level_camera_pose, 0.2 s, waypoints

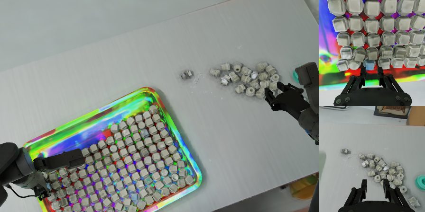R 302 963 410, -34 58 74, 91 1 41, 32. L -315 1106 178, 1 100 0, 41 0 -91, 23. Camera 1162, 0 94 35, 100 0 0
R576741352466558574591501541032 L421777294501600500541500409023

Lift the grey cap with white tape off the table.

R576741352466559574591501541031 L421776295501600500541500409024
